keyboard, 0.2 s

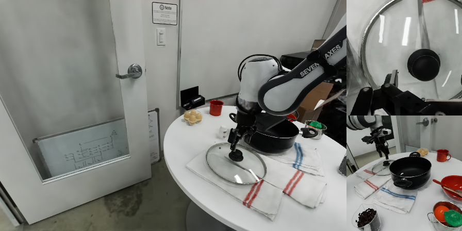R 277 425 540, 3 100 -1, -82 2 -57, 84. Camera 517, 1 47 88, 100 -2 0

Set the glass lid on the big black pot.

> f10
